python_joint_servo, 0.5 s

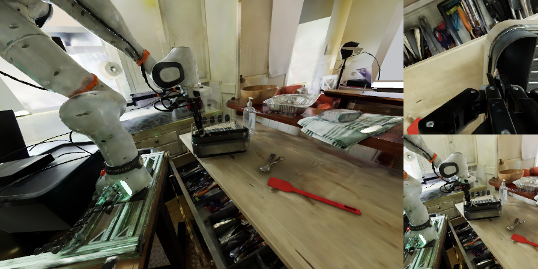R joints 7 -30 17 -169 10 145 17, 319 119 195, 9 0 -100, 4 100 0, 7. Camera 291 -451 451, 5 90 -43, 99 -11 -11
arm.servo_j([0.124, -0.530, 0.303, -2.948, 0.174, 2.528, 0.295])
arm.gripper.move(0.007)

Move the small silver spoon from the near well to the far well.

arm.servo_j([0.129, -0.655, 0.269, -2.901, 0.169, 2.348, 0.274])
arm.gripper.move(0.000)
